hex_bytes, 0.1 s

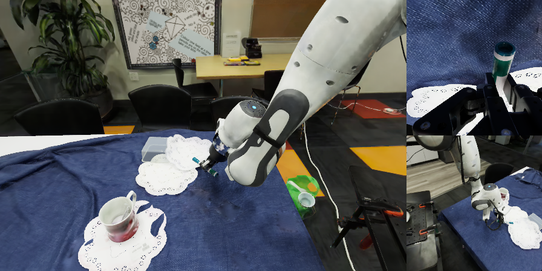R 9 522 557, -33 89 33, -72 -1 -69, 17. Camera 579, -1 56 83, 100 2 0

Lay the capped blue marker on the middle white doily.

7A385F82E7E98047CAFF9
